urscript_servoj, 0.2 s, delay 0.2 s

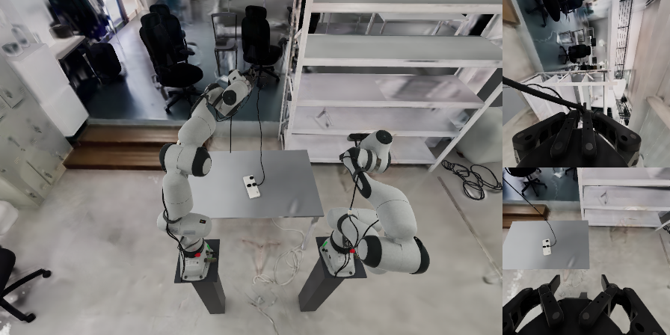R joints -6 -64 -7 -160 -1 123 -10, 341 -464 1460, 46 -1 -89, -1 -100 0, 89. L joints -10 10 -13 -90 35 178 -121, 736 49 1744, 91 -36 -20, 16 -12 98, 8. Camera -555 103 2431, 66 -2 -75, -3 -100 0
servoj([-0.1096, -1.1210, -0.1135, -2.7937, -0.0233, 2.1427, -0.1745]) # right
rq_move(1) # right
servoj([-0.1815, 0.1738, -0.2277, -1.5704, 0.6093, 3.1036, -2.1059]) # left
rq_move(233) # left

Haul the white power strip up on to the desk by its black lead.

servoj([0.0960, 0.2218, -0.5282, -1.6747, 0.2759, 3.1403, -1.7665]) # left
rq_move(255) # left
